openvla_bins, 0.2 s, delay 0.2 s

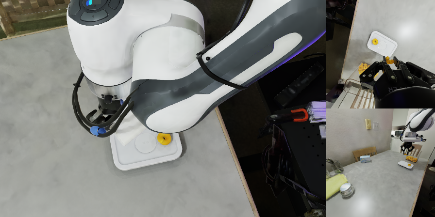R -78 21 733, 0 43 90, -76 58 -27, 34. Camera 819, 0 -44 -90

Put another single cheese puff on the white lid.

128 135 141 128 128 128 97
